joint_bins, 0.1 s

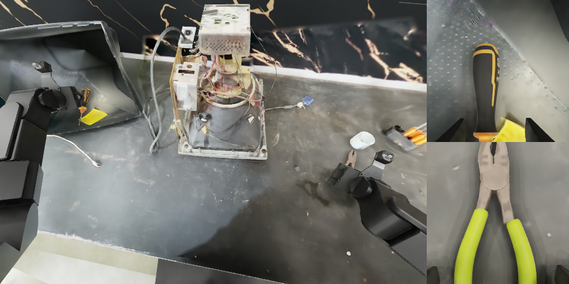R joints 13 47 27 -116 -57 -68 26, 389 -396 19, 51 -34 -79, -54 -84 1, 81. L joints 23 -35 3 65 31 -6 -44, 657 514 92, 73 13 -67, 17 -98 0, 42. Torso joints 60. Base. Camera 220 27 540, 50 0 -87, 0 -100 0

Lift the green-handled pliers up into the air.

128 128 128 128 128 128 128 210 127 128 129 131 128 129 126 106 128 128 128 128
